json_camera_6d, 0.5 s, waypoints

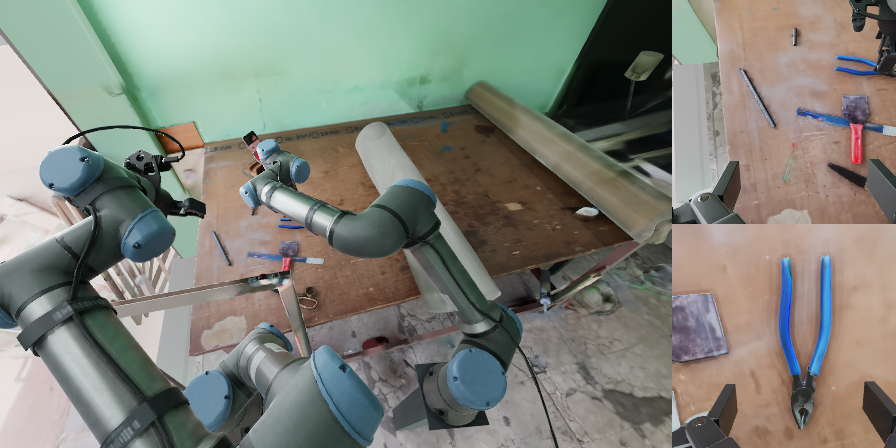R -170 -50 1120, 16 64 75, 10 -77 63, 87. L -384 -18 696, 0 19 98, 99 -10 2, 88. Camera 923, -3 -64 -77
{"right": {"position": [-0.170, -0.050, 1.120], "rotation": [-0.982, 0.030, 0.188, 0.098, -0.768, 0.633], "gripper": 0.087}, "left": {"position": [-0.384, -0.018, 0.696], "rotation": [-0.102, -0.976, 0.192, 0.995, -0.099, 0.023], "gripper": 0.088}}

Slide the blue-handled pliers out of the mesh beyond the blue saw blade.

{"done": true}
